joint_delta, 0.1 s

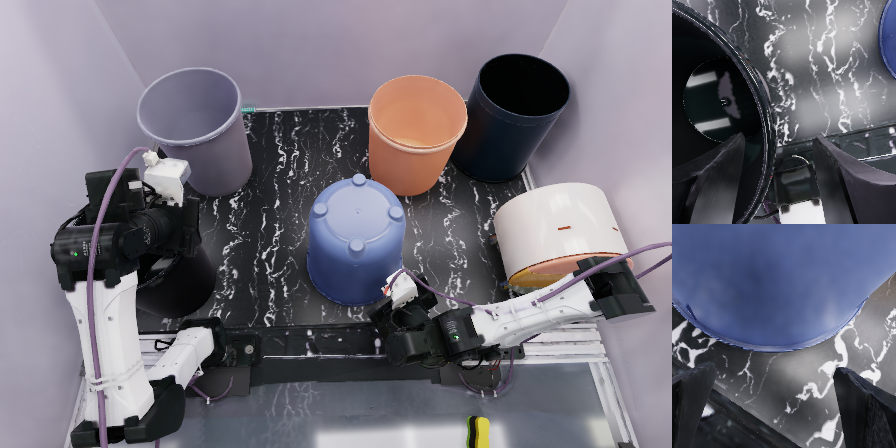R joints 101 57 20 -25 59 47, 97 -107 72, 80 39 -46, 51 -84 18, 88. L joints 4 55 87 -86 9 13, 159 302 304, 62 -11 -78, -20 -98 -2, 50. Camera -160 20 937, 47 0 -88, -2 -100 -1

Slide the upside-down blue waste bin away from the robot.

R471600516694597511499 L502504514522469497499
